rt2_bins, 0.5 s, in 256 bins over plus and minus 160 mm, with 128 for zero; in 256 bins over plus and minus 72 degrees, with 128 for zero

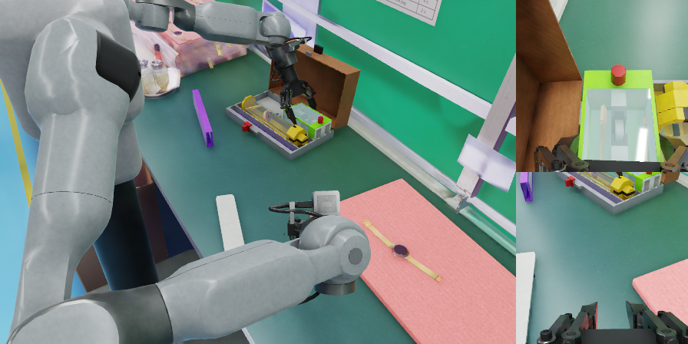R 327 -295 126, 34 69 -64, 90 -44 0, 32. L 625 117 43, 10 -58 -81, -99 -17 0, 85. Camera -64 -776 793, 38 65 -66, 87 -50 0

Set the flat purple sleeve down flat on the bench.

0 128 128 128 128 128 128 163 107 125 179 128 128 128 16
